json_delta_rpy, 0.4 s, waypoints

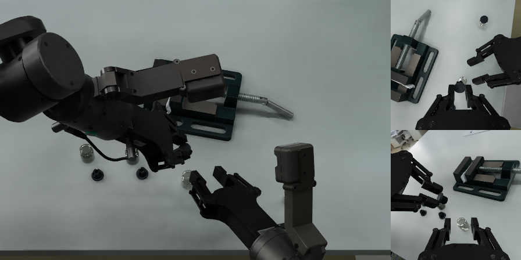R 471 -42 73, 80 48 -36, 36 -86 -36, 33. L 495 -2 116, 17 -55 -82, -98 -17 -9, 18. Camera 155 8 735, 51 -4 -86, -1 -100 4

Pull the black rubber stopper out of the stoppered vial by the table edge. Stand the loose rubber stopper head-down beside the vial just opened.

{"right": {"position": {"x": 12.6, "y": -18.0, "z": 22.8}, "rotation": {"roll": 15.7, "pitch": 4.3, "yaw": 5.7}, "grip": 0.45}, "left": {"position": {"x": -1.3, "y": 2.4, "z": 1.4}, "rotation": {"roll": -14.2, "pitch": -5.0, "yaw": -1.9}, "grip": 0.18}}
